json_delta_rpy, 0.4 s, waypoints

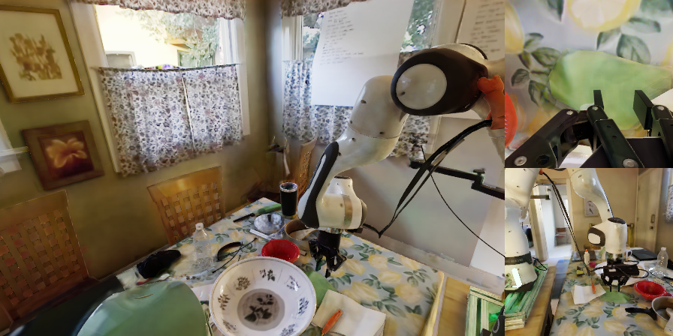R 458 -93 63, 4 14 -99, -98 19 -1, 36. Camera 173 555 721, 62 -69 -36, -76 -65 -6

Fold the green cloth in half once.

{"arm": {"position": {"x": 2.5, "y": -0.5, "z": -14.7}, "rotation": {"roll": -4.1, "pitch": 1.4, "yaw": 1.2}, "grip": 0.42}}
